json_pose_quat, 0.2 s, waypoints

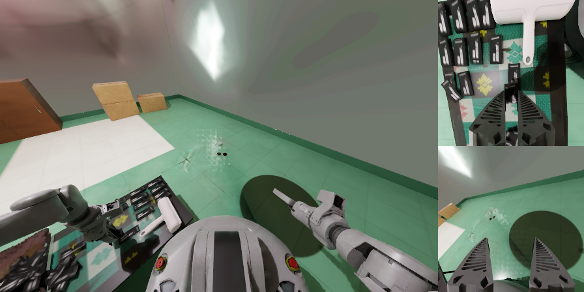R 343 -278 223, 78 -1 -62, -32 -86 -39, 119. L 257 521 55, 6 5 -100, -78 -63 -8, 32. Base. Camera 40 28 733, 81 0 -59, 0 -100 0
{"right": {"position": [0.343, -0.278, 0.223], "rotation": [0.107, -0.869, 0.239, -0.421], "gripper": 0.119}, "left": {"position": [0.257, 0.521, 0.055], "rotation": [0.037, -0.901, 0.431, -0.016], "gripper": 0.032}, "base": [0.000, 0.000, 0.000]}

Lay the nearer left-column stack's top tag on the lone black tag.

{"left": {"position": [0.253, 0.503, 0.044], "rotation": [0.019, -0.901, 0.433, -0.008], "gripper": 0.027}}
